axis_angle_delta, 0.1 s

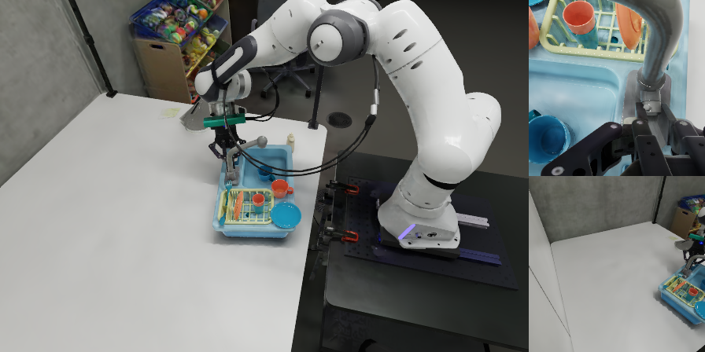R 572 -114 141, -24 56 -79, 94 33 -6, 18. Camera 300 543 908, 14 -63 -76, -98 -22 0

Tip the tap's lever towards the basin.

position: -0.4 -0.2 -0.3; rotation: 0.11 -0.98 -0.18 5.4; gripper: 0.0
